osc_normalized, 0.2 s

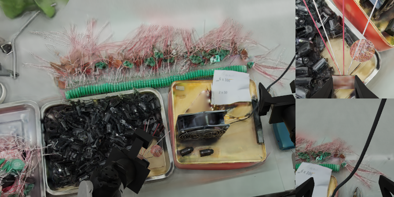R 441 -265 171, 92 -3 -38, -3 -100 1, 89. L 332 105 87, 35 -41 -84, -69 -72 7, 28. Camera 169 112 1022, 33 -6 -94, -17 -98 0

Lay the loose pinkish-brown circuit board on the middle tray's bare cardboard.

[0.000, 0.000, 0.000, 0.000, 0.000, 0.000, -0.98, -0.024, -0.001, -0.075, 0.036, -0.014, 0.013, 0.60]
